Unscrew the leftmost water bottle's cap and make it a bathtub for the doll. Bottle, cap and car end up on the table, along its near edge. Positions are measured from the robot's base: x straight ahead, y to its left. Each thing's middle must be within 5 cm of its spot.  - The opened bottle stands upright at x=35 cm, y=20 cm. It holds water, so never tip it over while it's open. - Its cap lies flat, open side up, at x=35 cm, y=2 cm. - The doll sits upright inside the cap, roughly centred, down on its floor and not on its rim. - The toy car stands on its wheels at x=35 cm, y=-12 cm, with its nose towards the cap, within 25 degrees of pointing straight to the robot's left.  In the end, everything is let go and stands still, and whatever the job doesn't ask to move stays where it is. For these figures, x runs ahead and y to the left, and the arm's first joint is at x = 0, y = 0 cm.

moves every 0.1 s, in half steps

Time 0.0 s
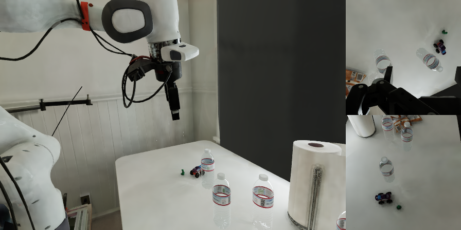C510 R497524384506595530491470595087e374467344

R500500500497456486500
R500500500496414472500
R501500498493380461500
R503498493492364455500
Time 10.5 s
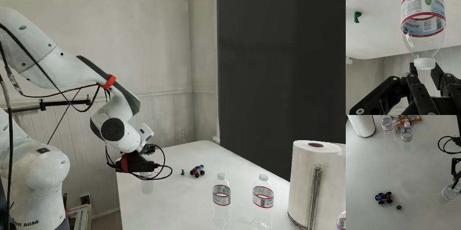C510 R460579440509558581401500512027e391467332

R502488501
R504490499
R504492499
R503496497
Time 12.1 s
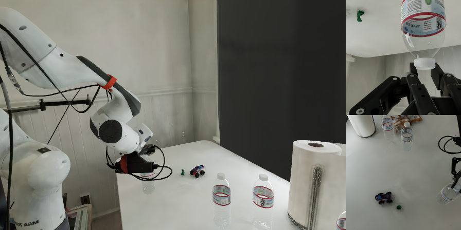C510 R460579440512557581401501514027e392467332

R501518506
R499518504
R499518504
R499518504
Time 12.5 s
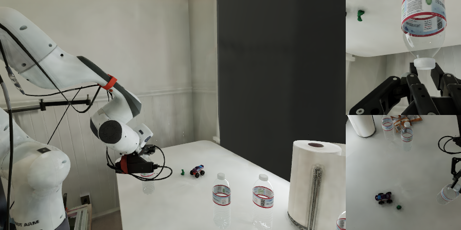C510 R460579440512557581401501514027e392467332

R499518504
R500520502
R498520500
R497520497
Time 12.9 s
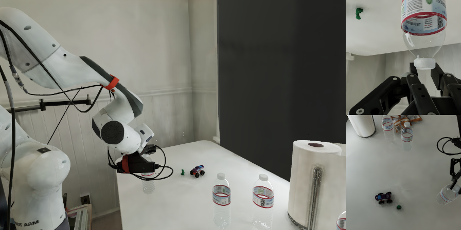C510 R461579442511556582401501513027e393466333

R496520493
R496520491
R493520489
R493520489496492501490
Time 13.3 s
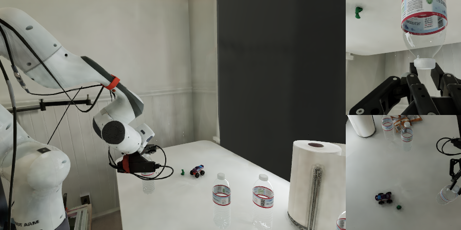C510 R461579442511556582401500513027e393466334

R491520490496484501490
R491520488494468501490
R491520486494458501490
R491520486493452504490
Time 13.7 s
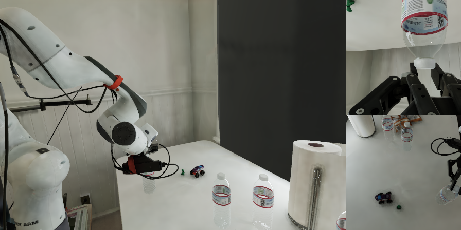C510 R460579442499554584400503497027e395466336

R489520488491450504490
R489520488489448505490
R490520490489446505490
R491520490489446505490
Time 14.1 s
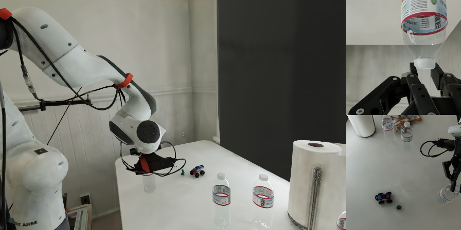C510 R459579442477554581404503471027e400464342

R493522489488446503490
R493522487488444503490
R491520488490444500490
R491520488490442500490
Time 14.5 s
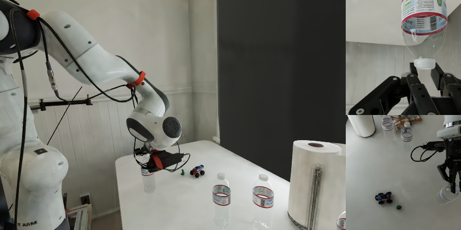C510 R458579441457554572415502447027e408464352

R492522485489442498490
R492522485489440498490
R492522485489440498490
R492522485489440498490
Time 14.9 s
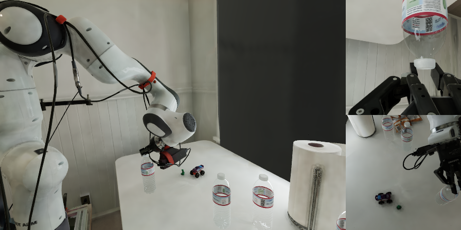C510 R458579441439555558432503426027e415465363

R492522485489440498490
R494522485489438498490
R494522485491438496490
R495520487491438496490
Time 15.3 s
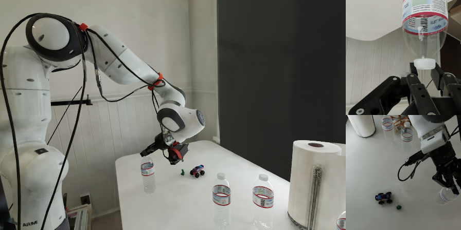C510 R457579440426555539455503411027e421468374

R495520487491438496490
R497514486488438494490
R499510486490438494490
R501504485490440494490
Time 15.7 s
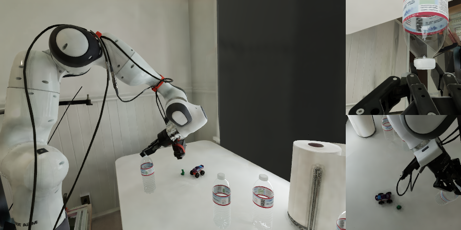C510 R456579439418555517482503402027e426472383

R503500485490440494490
R505494487491456496490
R506488490493472496490
R506480490493484496490e506498490
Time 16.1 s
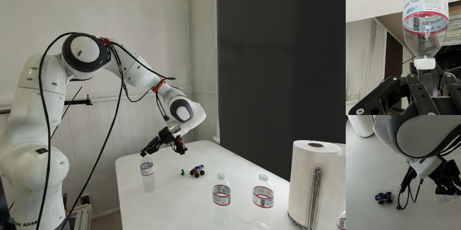C510 R456579439417556500501502400027e428475388

R506470488495490495490e503490477
R506456488495494495490
R504442489495496495490
R501436487492498494490
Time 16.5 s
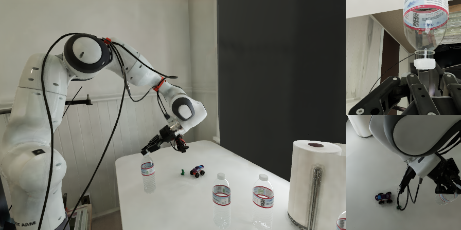C510 R457576438416555498504504400027e429476387

R498434490492498494490
R498446490492500492490
R497460488490500492490
R497472486490500492490
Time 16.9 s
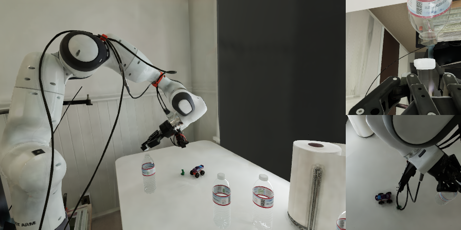C510 R457571439417555499505505400027e428474386

R495478487488500494490
R495480487488500494490
R497480488490500494490
R498482490492500494490
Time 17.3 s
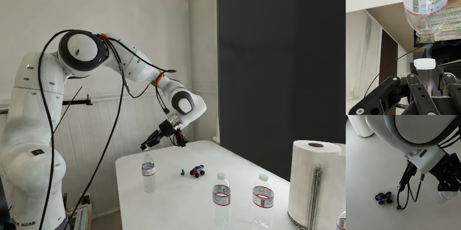C510 R457570438417556497505502400027e428474385

R499484494495502495490
R497490497
R497498497
R495506497
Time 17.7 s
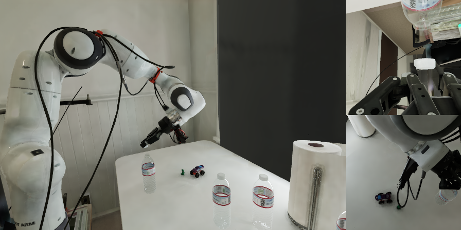C510 R457567437418558496505500400027e426473383

R495508497
R496508499
R500506502
R503504503
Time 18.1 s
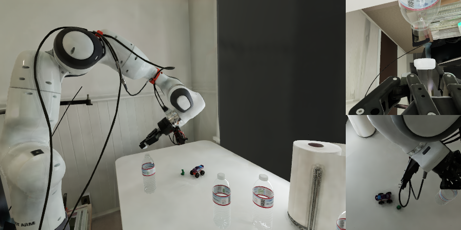C510 R456568437418557496504499400027e426473383

R503504505
R503504505
R503504505
R503504505
R503502503
R503502503
hold
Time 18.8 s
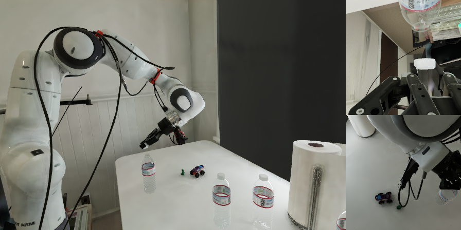C510 R456568437418557496504499400027e426473383

hold
R500500502479514499490
R500500502459528499490
R500500502421554498490
R500500502398570495490
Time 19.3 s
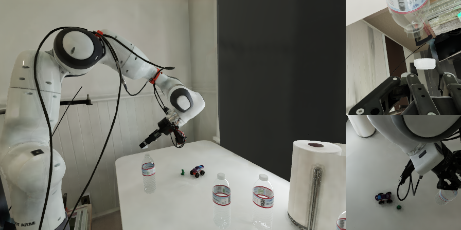C510 R456568437418557496489478403027e426473383

R500502502415558497490
R500502502406566495490
R502502501398572495490
R502502501415560497490
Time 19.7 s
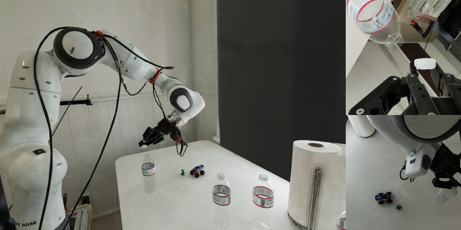C510 R456568437418558495461439431027e426473384

R500502502407566497490
R501502504398574495490
R501502504417560497490
R499500504409568496490
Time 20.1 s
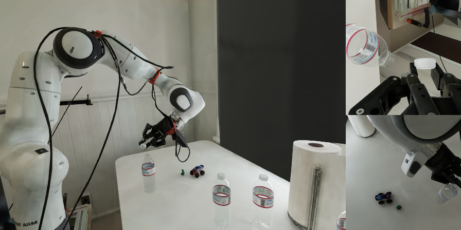C510 R456568437419558495444420478027e425473384

R499500504399574497490
R499502504415562497490
R497502505407568497490
R497502505397574497490
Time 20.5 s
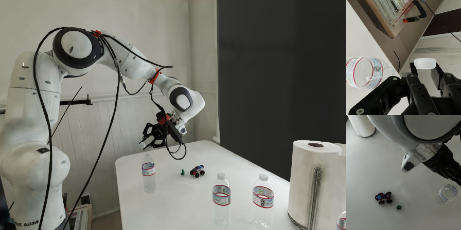C510 R457568437419558495444424533027e425473385

R497500505416562499490
R497500503407568499490e502500501
R497498503399576497490e502500500
R497498503416562499490
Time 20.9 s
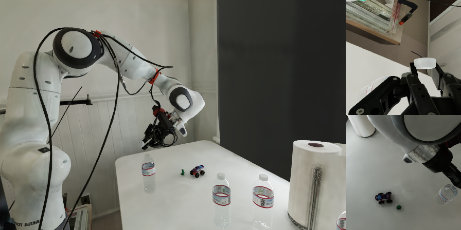C510 R457569437419558495460451578027e424473385

R496498501405570497490
R496496501397576497490
R496496501416562499490
R499492488443550503490
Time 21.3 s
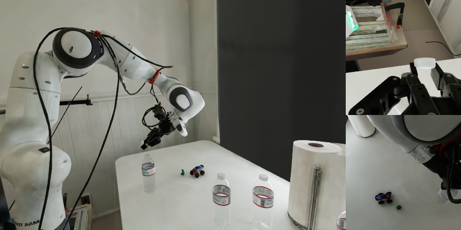C510 R457569437419559496488490599027e424473385

R505486476471540507490
R511492458484546510490
R514496443493552512490
R514512435497558513490
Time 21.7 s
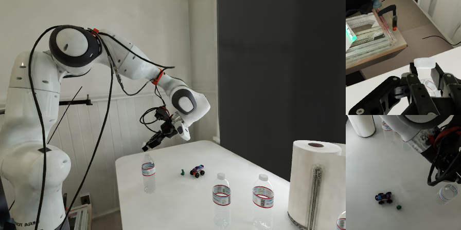C510 R460570431418556506507499600027e425472382

R513526433499562513490
R510542436501560512490
R507554443501558512490
R501544461500546510490
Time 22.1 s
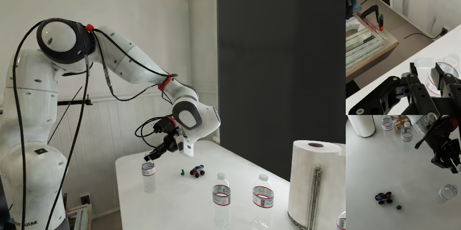C510 R464577421420553529534499594027e426471377

R502548465500542510490
R504554466502540508490
R507552468504536507490
R512564462504538507490
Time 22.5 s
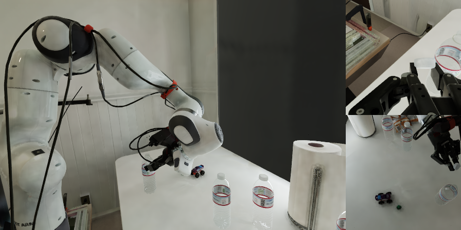C510 R465585415425550544550500586027e428471375

R517572457504538507490
R517572459504538507490
R519578457504538507490
R518580455506538507490
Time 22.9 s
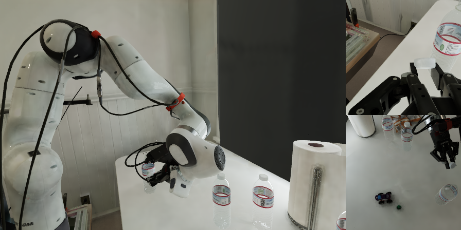C510 R468595409433547558565500576027e434474376

R519578457506536507490e558536511
R519582457503536505490e564542512
R520586461503534505490
R517580467503530505490
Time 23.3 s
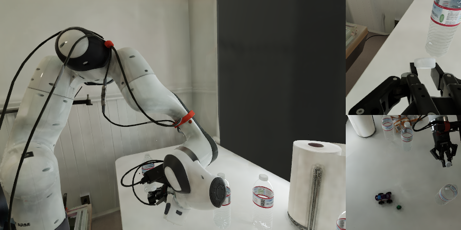C510 R471606402444544570578499563027e442479377

R513578476503524505490
R509572484503518503490
R508564490503512503490
R509552494502508501490
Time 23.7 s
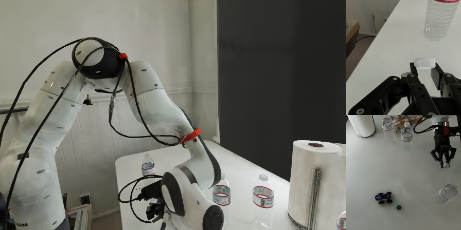C510 R471616399449543575583500556027e449485379

R512544497
R512536499
R512530499
R510528500
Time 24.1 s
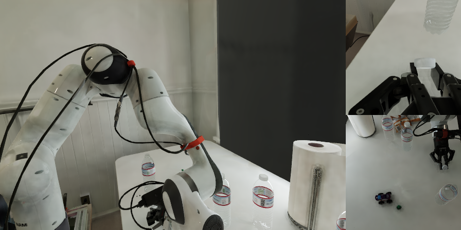C510 R471621399450542575583500555027e452489381

R510524500
R510524500
R510524500
R508522500
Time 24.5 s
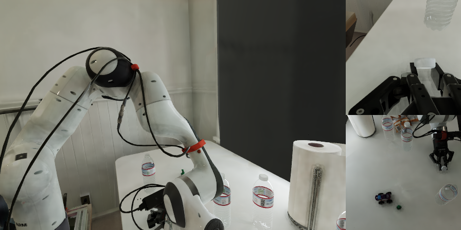C510 R471623399450542575583500555027e454491382

R508516500
R508512500
R508508500
R510506500
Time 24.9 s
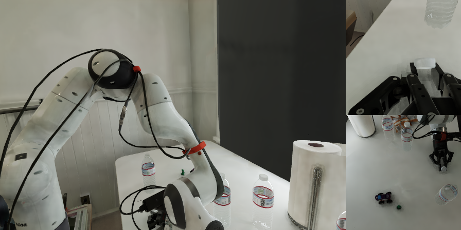C510 R471624399450542575583500556027e455493382

R508506500
R508506498
R504504499
hold
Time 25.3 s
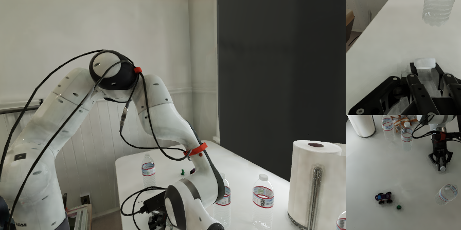C510 R472625398451542576584500554027e455493382

hold
hold
hold
R499498502500500502540
R499498502500500502540
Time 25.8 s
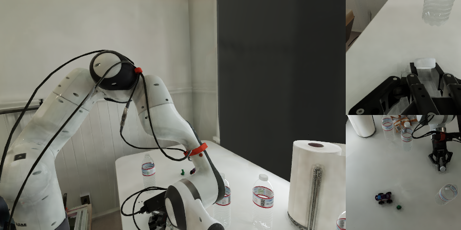C510 R472625399451542576584500555031e456493382

R498498500500502502540
R500496500500502502540
R500496500500502502540
R500496500500500502535
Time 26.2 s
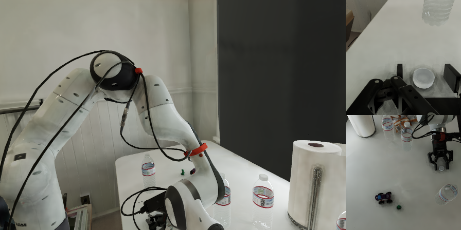C510 R472625399451542576584500554066e456494382

R500496500500500500526
R500498498500500500517
R500498498498500500508
hold
